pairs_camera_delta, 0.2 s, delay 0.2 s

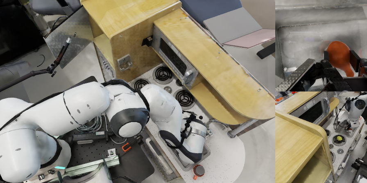R 252 284 1166, 34 44 83, 47 68 -56, 41. Camera 1149, 0 -44 -90

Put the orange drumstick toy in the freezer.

position x=-4 y=-17 z=-37 rotation rx=-0.4 ry=-0.3 rz=+0.0 grip=-39
